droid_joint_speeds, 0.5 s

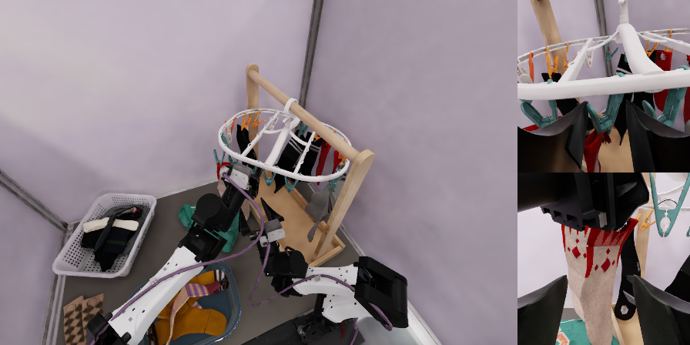R joints 45 69 26 87 36 -31, 309 -170 351, 85 -2 53, -3 -100 1, 65. L joints -57 115 112 20 -6 11, 368 -198 441, 62 -73 30, -73 -67 -14, 38. Camera -59 -41 916, 63 -26 -73, -38 -92 0

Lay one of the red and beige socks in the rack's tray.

[-0.34, 0.25, 0.12, 0.01, -0.40, 0.34, 0.24, 0.01, 0.00, 0.00, 0.01, 0.06, -0.02, 0.56]
